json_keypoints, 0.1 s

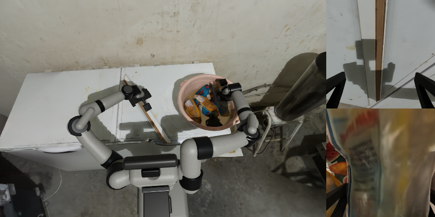R 466 -459 88, 34 -1 -94, 8 -100 3, 89. L 479 89 114, 19 11 -97, -50 87 0, 89. Camera -120 -45 1073, 48 -1 -88, -7 -100 -2
{"right": {"points": [425.3, -458.1, 200.9, 462.0, -404.5, 86.3, 470.5, -512.9, 90.0]}, "left": {"points": [455.6, 74.9, 230.4, 451.5, 136.1, 113.7, 506.2, 41.3, 113.4]}}

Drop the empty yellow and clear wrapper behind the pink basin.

{"right": {"points": [426.7, -457.7, 200.8, 463.8, -404.1, 86.3, 472.5, -512.5, 90.1]}, "left": {"points": [452.5, 72.4, 230.5, 450.3, 133.9, 113.9, 503.6, 38.5, 113.8]}}
